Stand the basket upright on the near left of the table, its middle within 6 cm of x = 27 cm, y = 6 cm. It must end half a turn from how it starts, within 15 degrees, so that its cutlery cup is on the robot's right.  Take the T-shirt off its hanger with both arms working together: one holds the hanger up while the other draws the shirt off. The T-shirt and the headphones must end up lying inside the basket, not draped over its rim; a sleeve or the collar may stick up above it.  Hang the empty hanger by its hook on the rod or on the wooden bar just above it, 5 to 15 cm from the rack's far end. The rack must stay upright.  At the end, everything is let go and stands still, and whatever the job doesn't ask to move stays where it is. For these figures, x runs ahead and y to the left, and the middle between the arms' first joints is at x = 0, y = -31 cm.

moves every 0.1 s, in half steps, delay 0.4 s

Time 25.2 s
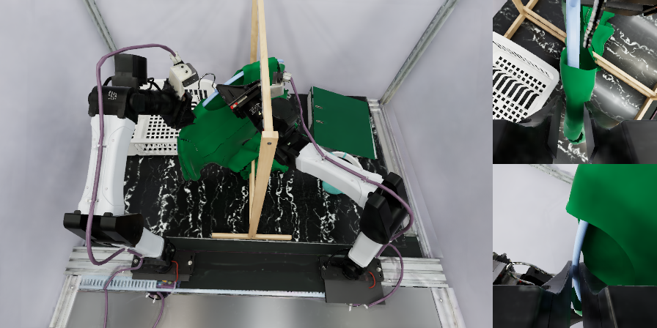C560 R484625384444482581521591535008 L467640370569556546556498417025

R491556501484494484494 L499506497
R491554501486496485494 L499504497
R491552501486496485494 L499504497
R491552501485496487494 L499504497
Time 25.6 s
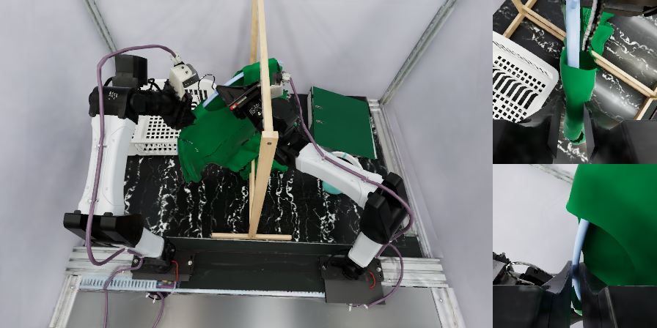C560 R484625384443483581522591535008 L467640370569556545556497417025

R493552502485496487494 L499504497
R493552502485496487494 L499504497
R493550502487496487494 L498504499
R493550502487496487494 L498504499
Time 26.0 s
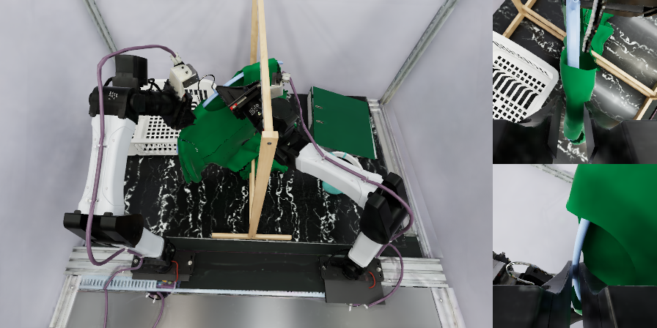C560 R484626384443483581522591535008 L467640370569557545556497417025

R493550502487496487494
R492552504486496485494
R493548502487496487494
R493548502487496487494
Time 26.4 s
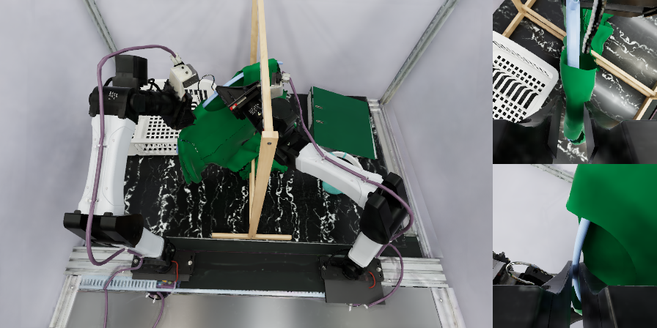C560 R484626384443484580522591534008 L467640370569557545556497418025

R494544504490498486494
R494544504490498486494
R494544504490498486494
R494544504490498486494
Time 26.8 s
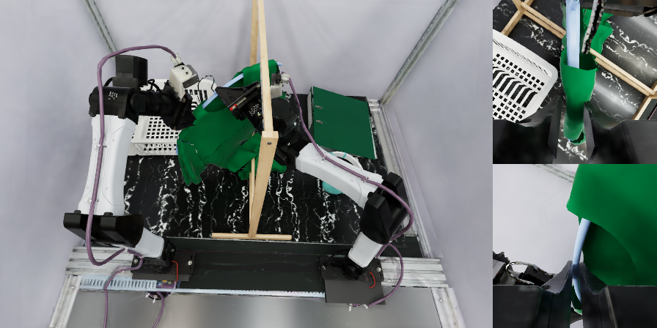C560 R484626384442485580522592533008 L467641370568557545557497418025

R498536506487498489494 L498500499
R501528509484498491494 L496500499
R504518512480500491494 L492500497499500502490
R509508516477500492494 L491498497
R511506516479500493494 L491498497
R520474523485506506494 L489502494
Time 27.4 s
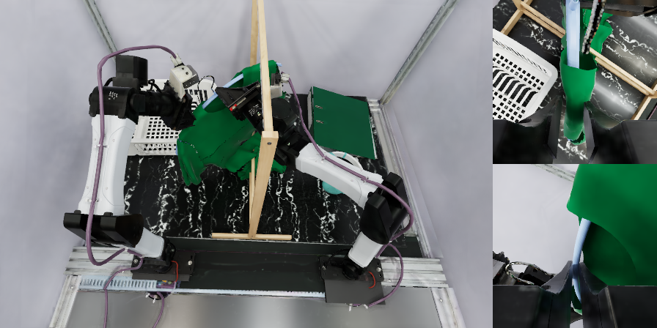C560 R484627384442485580522592533008 L467641369568558545557496418025

R526448530491510514494 L487502496
R529438533492514518494 L483504494
R530434535495514522494 L480504496
R532430538496516524494 L478506495498498506490
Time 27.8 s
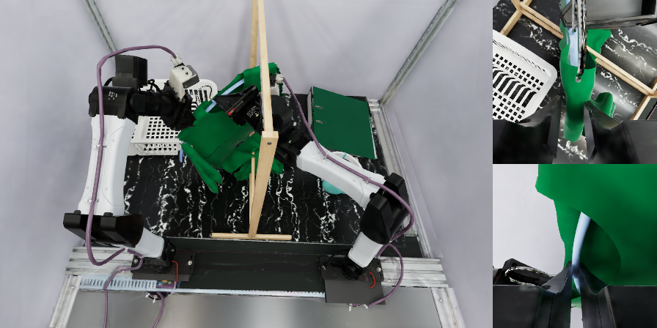C560 R482634382438500578531592524007 L467641369569557544556496417025

R533424540496516526494 L477508494497496508490
R535422541496516526494 L475508494497496508490
R535424541497516527494 L475512494497496508490
R535428539501518528494 L475514494495494509490
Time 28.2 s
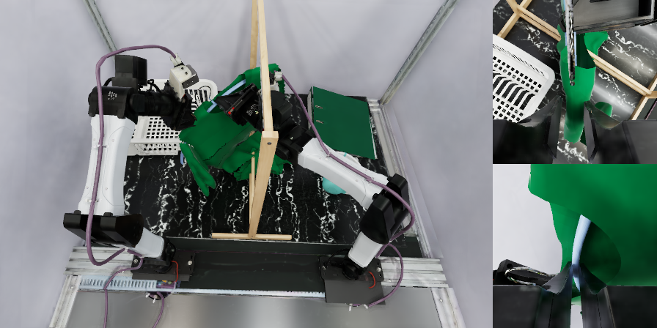C560 R482634382437507577534592519007 L468640369571556543555495417025

R534432539504518527494 L477516494495494509490
R534432539504518527494 L475516494495494509490
R534432539504518527494 L474516496495494509490
R534430539506518525494 L476516496495494509490
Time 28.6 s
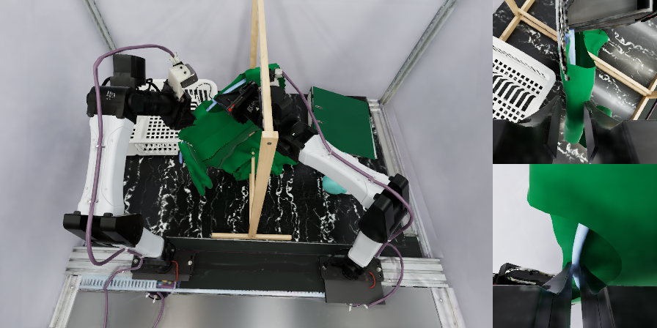C560 R482633382437510577534593516007 L468639369571555543554496416025

R528434535507516523494 L480514496495494509490
R528440530508516520494 L487512496494494506490
R528446528509516518494 L489514494492494506490
R527454526508514513494 L492516493492494504490
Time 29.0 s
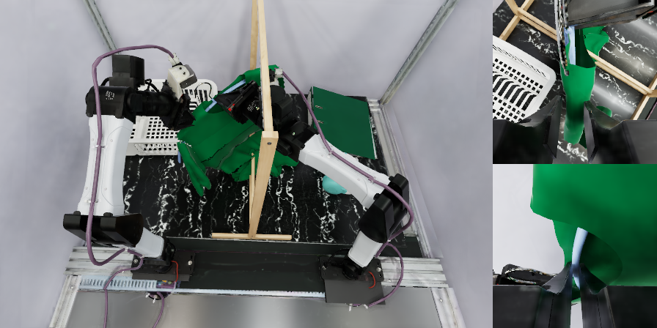C560 R482632382437510577532594514007 L467639368571555543554497416025

R518474516506512506494 L499512491491496501490
R506486502506506500494 L503510491490498499490
R499486496507502498494 L503510491490498499490
R496488492507500498494 L503510491491498497490
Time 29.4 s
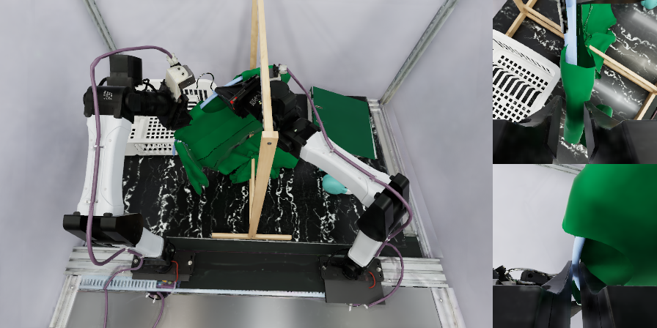C560 R484627385438505579525596513007 L465640369569557545555500416025

R496488492507498498494 L503510491491498497490
R497490495507498498494 L503510492492500497490
R497492495505498497494 L503508492492500497490
R497492495 L504508495
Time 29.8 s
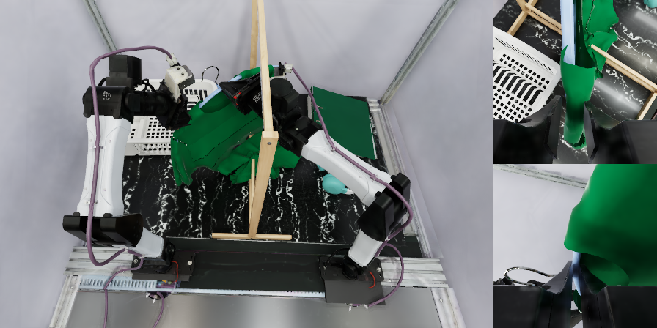C560 R486626387442504581523596512007 L464640369568557546555501417025

R499494496 L502508494
R501494496 L501506496
R501494498 L501506496
R501496498 L501506498
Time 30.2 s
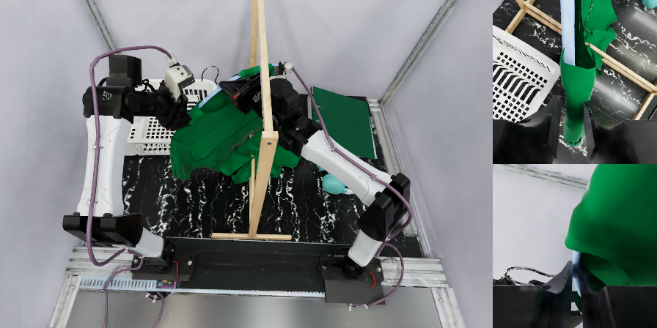C560 R486625387442503581524596514007 L464640369568558545556498417025

R501494498 L501506498
R501496498 L503506499
R501496498 L502504501
R499496497
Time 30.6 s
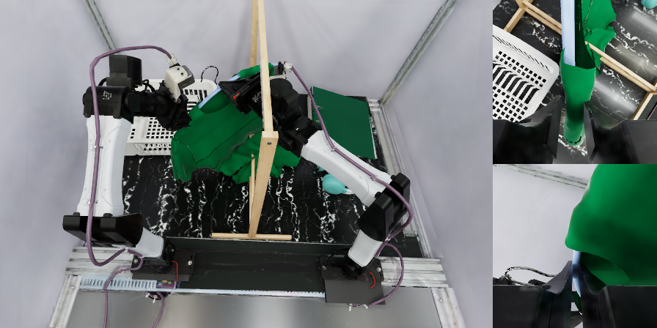C560 R486625387442503581525596514007 L464640368568558545556498418025

R499496496
R499498496
hold
hold
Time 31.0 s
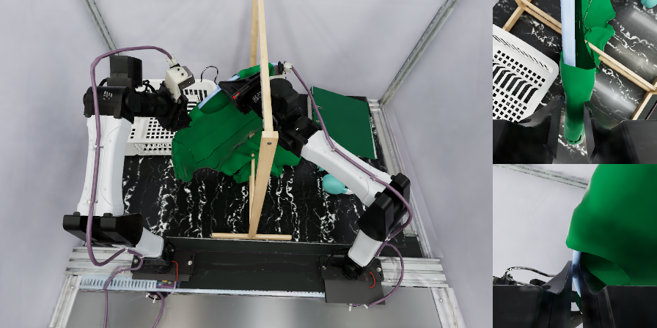C560 R486625387442503581525596515007 L464641368568558545556497418025

hold
R501502498 L502498501
R501506498503500499494
R501510498 L500496500
R501512498505498497494 L500496500
R503512499508498501494 L500494500
R501510496514498503494 L500492500
R500508494517498506494 L500488500
R500506494519496506494 L500486500
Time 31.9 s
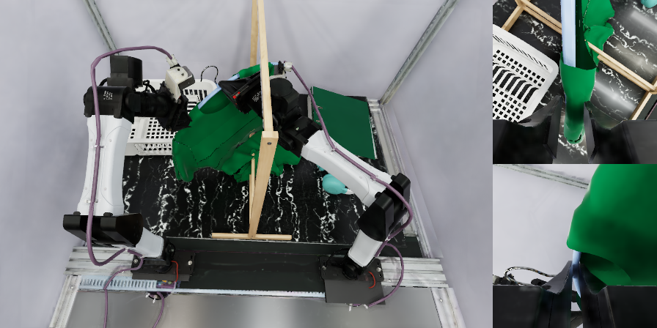C560 R486625387442502581525596515007 L464641368568558544556497418025

R501504496515498505494 L500484500
R501502496511498504494 L500484500506500500490
R501504496506498500494 L502484501506502500490
R501506496 L503486499506502500490
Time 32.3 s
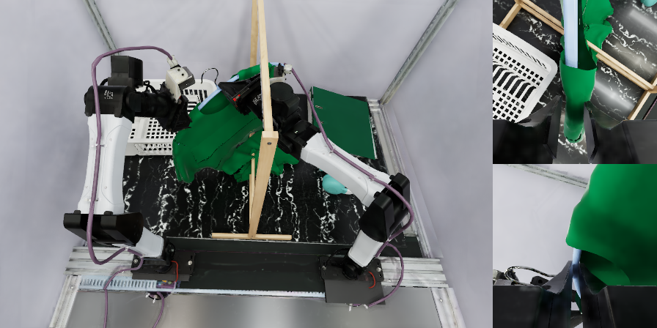C560 R486625387441497581523595520007 L464642368568559543557495418025

R503510497 L503490499
R503514499 L503494499
R503514499 L503494499
R501514498 L503494499
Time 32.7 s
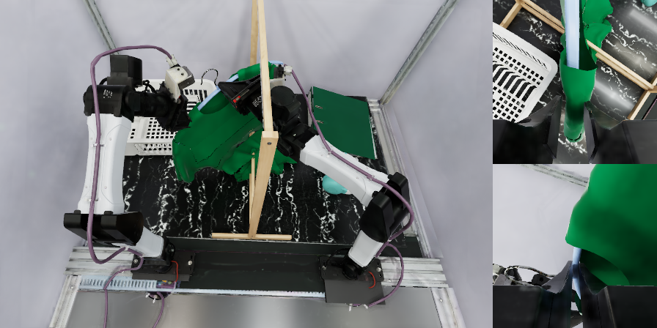C560 R485624386440492580520595525007 L464641368568559544557496418025

R500512500 L502494501
R502512501 L502494501
R499512502 L502492501
R499512502 L502492501
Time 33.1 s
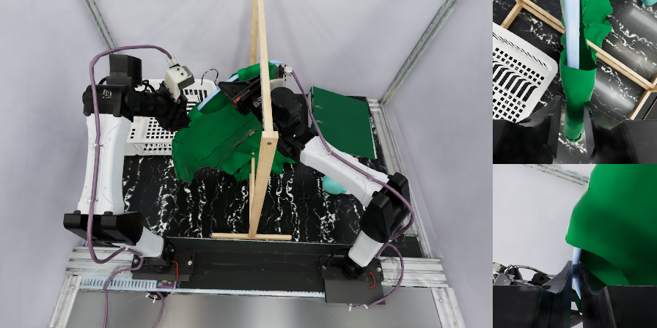C560 R485624386440490580519595526007 L464641368568559544556496418025

R499512502 L502494501
R499512502 L501494503
R499512504 L501494503
R499512504 L501494503
R499512504 L501494503
R501512504 L501494503
R501510503 L501494503
R501512504 L501494503
R501512504 L501494503
R499512502 L501494503
R499510502 L501496503
R499510504 L501496503
R499512504 L501496503
R499510504493502496494 L501496503
R499510504488502492494 L501496503
R499510504482504490494 L499496502
R496498501482502492494
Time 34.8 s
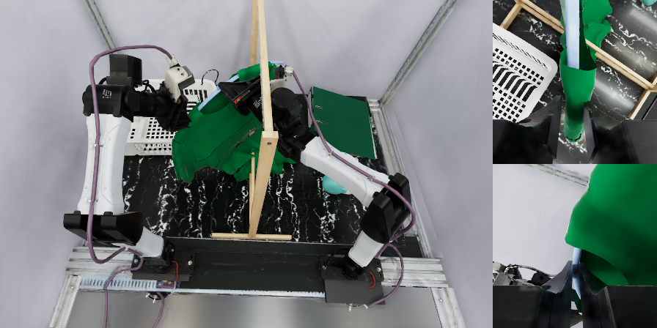C560 R486624386440490580520594526007 L464641368568559543556496417025

R492500497485502495494
R491504497491500497494
R488510498494500500494
R486510497
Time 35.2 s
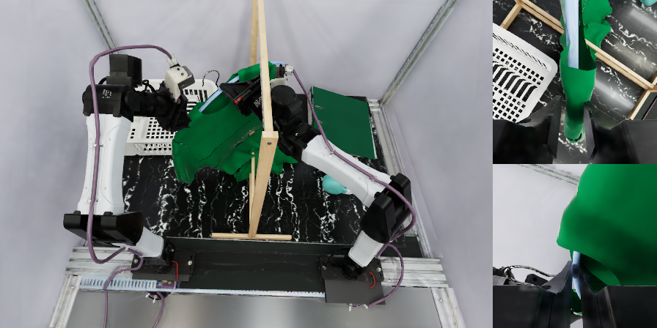C560 R487626386441496581525594523007 L464640368568559543556496417025

R486510497
R486510497
R486510497
R486510497
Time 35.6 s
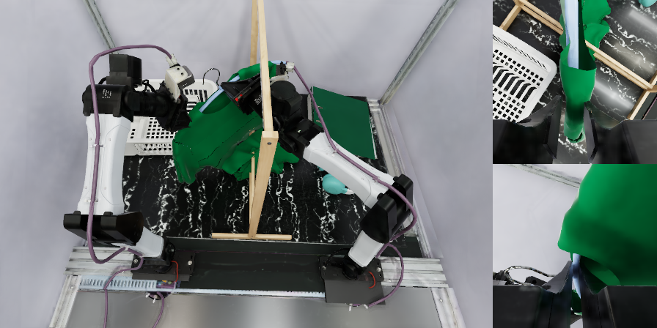C560 R487625387442500581527594520007 L464640368568559543556496417025

R490510499
R491510501
R491508501
R491508501
R491508501
R492506499
R492506499
R494502498
R496502499
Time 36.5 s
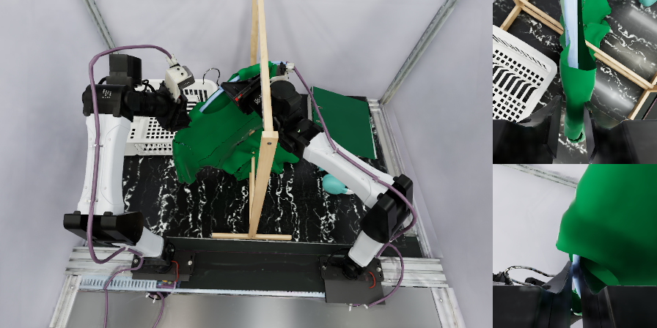C560 R487626387442501582528594518007 L464640368568559543556496417025

hold
hold
R498498499506498502494
R498496499509498503494
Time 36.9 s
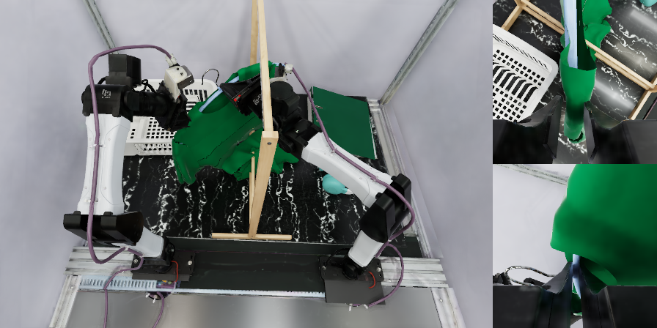C560 R487626387443502582527595517007 L464640368568559544556497417025

R499496497513498506494
R501496498516498509494
R501500496515498505494 L501504496
R501502496513498500494 L501504496
R502504494511500493494 L503504497
R500508494512500489494 L504504495
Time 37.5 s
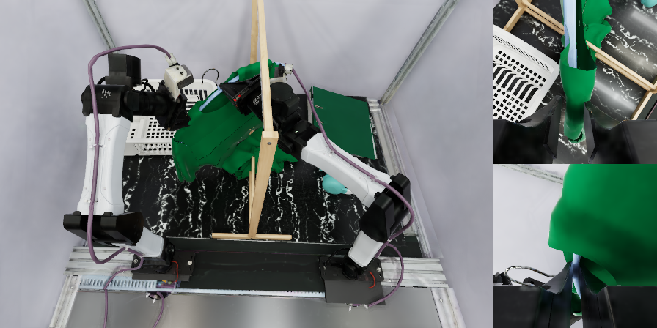C560 R486626387443499582525595519007 L464640368568558544556498417025

R500512494510500489494 L503504497
R500516494511500487494 L503504497
R500518494509500486494 L502504494
R500518494509500486494 L502504494
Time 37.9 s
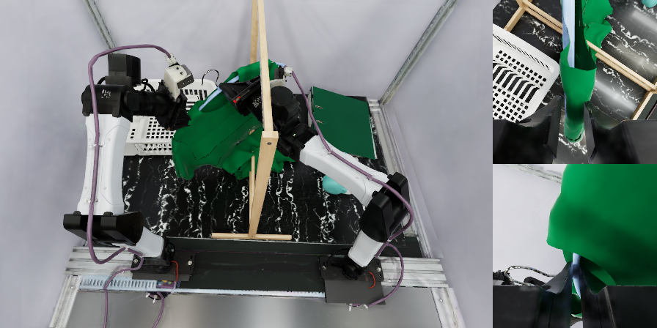C560 R486626387443495582523595522007 L464640369568558545556498417025

R502518494507500485494 L501504496
R500520494506500487494 L501504496
R500520494506500487494 L501504496
R502520494506500487494 L501504496
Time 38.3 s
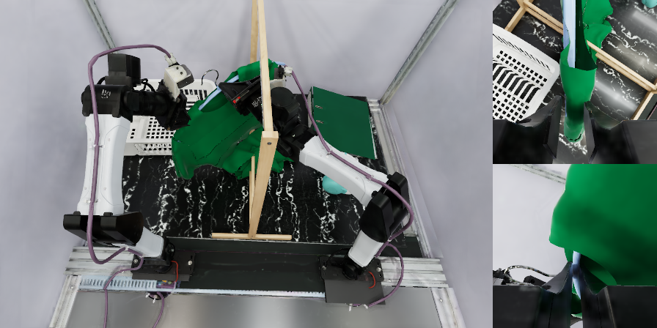C560 R486626387442493581523594525007 L464640369568558545556498417025

R502520494504500487494 L501504496
R502518494503500486494 L501502496
R503516497502500488494
R503514499499500489493
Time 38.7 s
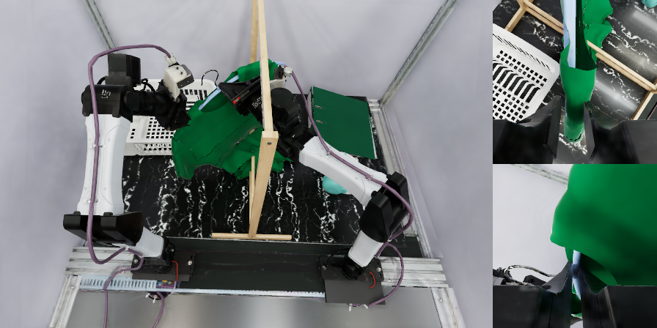C560 R486626387442492581523594526007 L464640369568558545556498417025

R504514501499500491493
R505516504496502492493
R504516506496502494493
R504516506495502496493 L499498502
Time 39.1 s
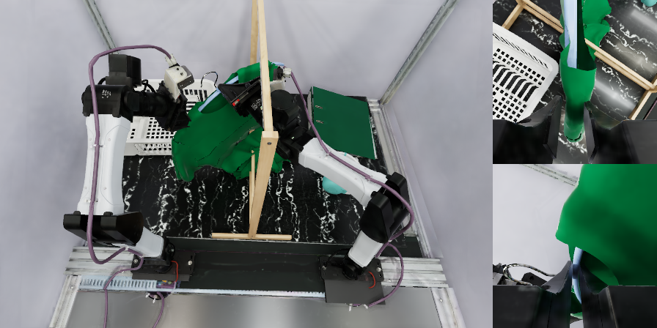C560 R485626386442491581525592529008 L464640368568559544556497418025

R503516505495500496493 L499496502
R503514505 L499496504
R503512505 L499496504
R499510502 L499496504
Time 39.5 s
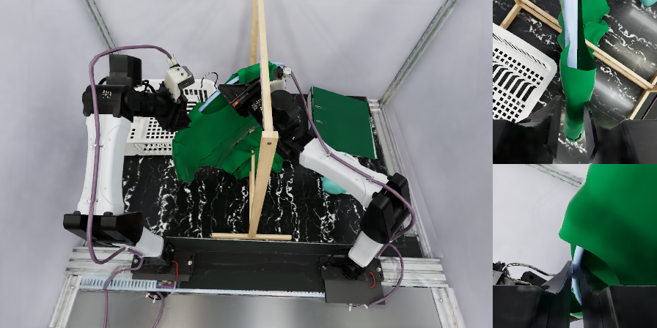C560 R486626386442491581527592530008 L464641368568559543556496417025

R499510502 L499496504
R499510502 L499496504
R499508502 L501496504
R497508501 L501496504
R497506501 L501496504
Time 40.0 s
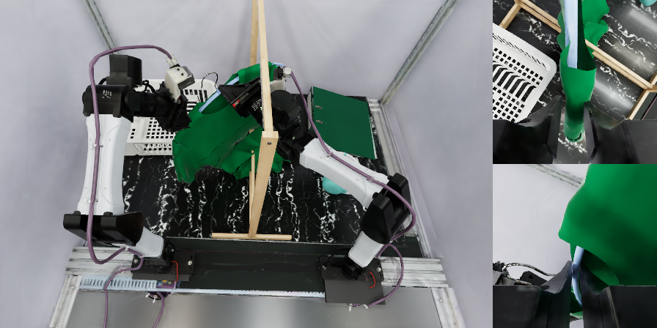C560 R486626385442492581527592529009 L464641367568559543556496417025

R497506501 L499496504
R497506501 L499496504
R497504501 L501496504
R497504501 L501496504
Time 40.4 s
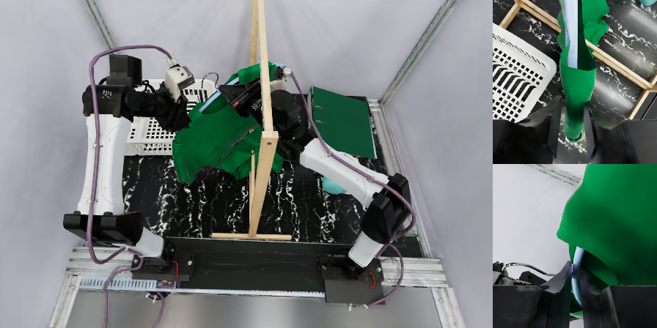C560 R486627386442492581528592529009 L464641367568559543556496417025

R497504501 L499496504
R499500502499500504492 L499496504
R501496503497500508492 L499496502
R501492504496500513492 L499496502
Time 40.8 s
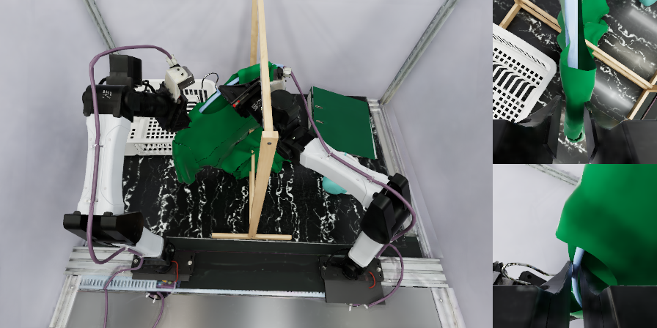C560 R486627386441492581528592529009 L464641367568559543556496417025

R503488505494500517492 L499496502
R504484506494500519492 L501496503
R503480505495500522492
R501478503495498522492
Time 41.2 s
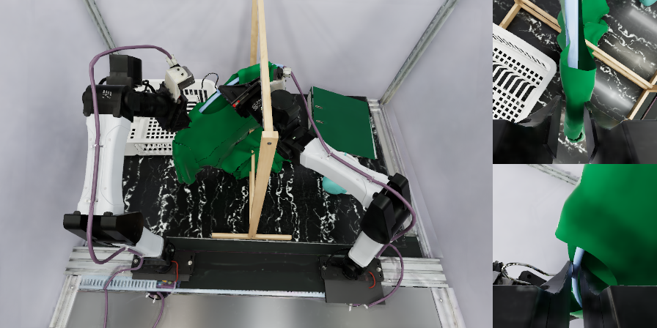C560 R486627386441493581528592528009 L464641367568559543556496417025

R500476500497498520492
R496474499500498519492
R496472499502498520492
R495470496503498518492
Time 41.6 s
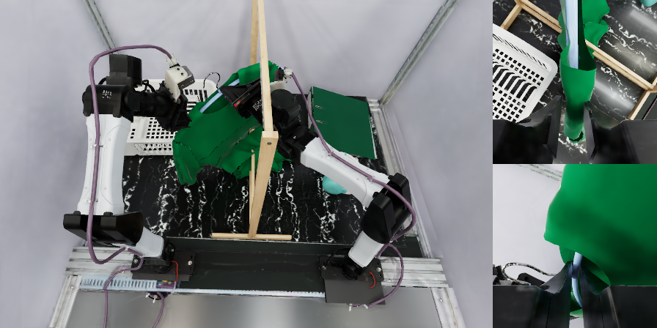C560 R487628386442495581527593525009 L464640368568559544556496417025

R497470497503498518492
R497468497503498516492
R497468497506498515492
R499466497506500513494 L501504498
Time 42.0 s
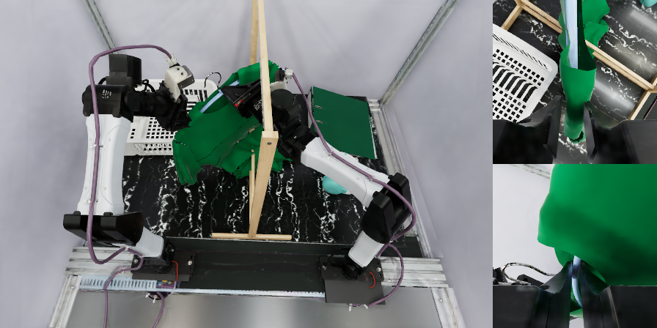C560 R487629387442496582526594523009 L464640368568559544556497417025

R504452495508500515494 L500510494494500500490
R507440492511502516494 L499514491491500501490
R507440492511502516494 L499514491491500501490
R507444492510502514494 L499514491491500501490
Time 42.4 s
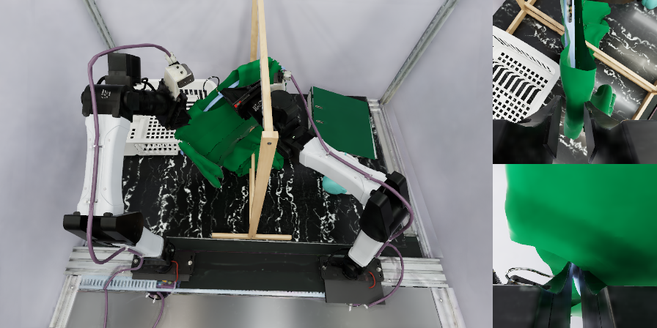C560 R486632388442498581526594520007 L464639369568557546556499417025

R507454492507502511494 L499514491492500499490
R507464492506500508494 L499512491492500499490
R507470492504500506494 L500512494494500500490
R505472491 L499510496
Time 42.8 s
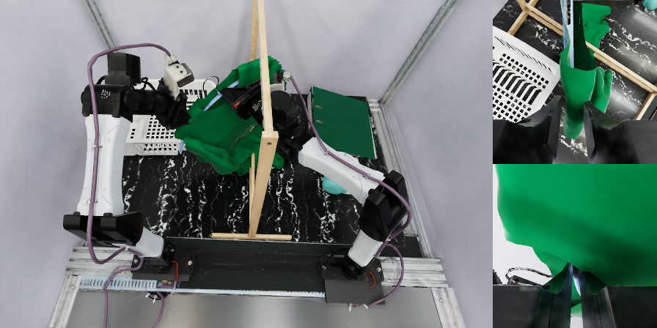C560 R486631388442495581523595522007 L464639369568557546556500417025

R504478493 L501508498
R504484495 L500508500
R500494500 L500506500
L500506500
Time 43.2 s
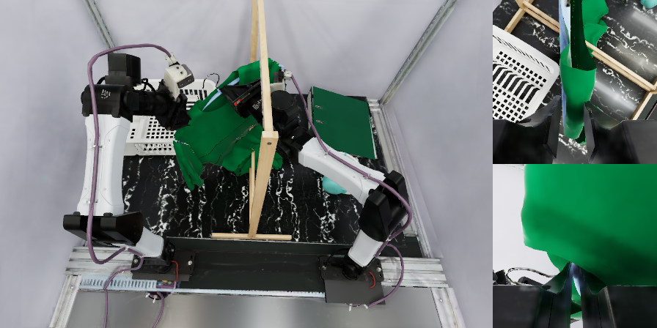C560 R486629388442492581520595523007 L464639368568558545556498417025

L500504500
hold
hold
hold
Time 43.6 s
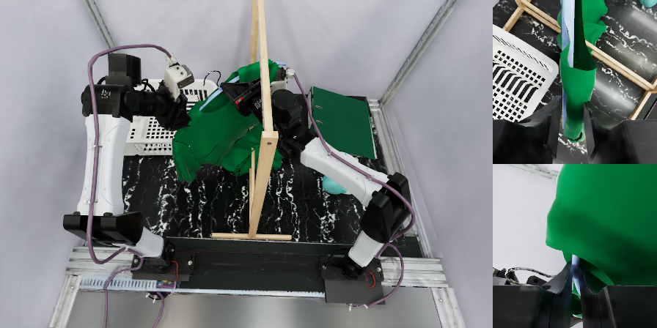C560 R487626387442490581519595525007 L464640368568558544556497417025

hold
hold
hold
R499502502500502500494
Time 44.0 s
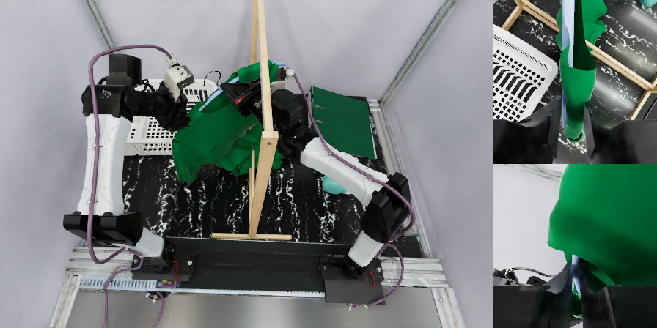C560 R487626387442491581519595524007 L464640368568559544556497417025

R497504501503504499494
R497508501504504495494
R494512498507504492494
R492518497508504488494
R492526497509504484494
R492528497507502485494
R494536498508502484494
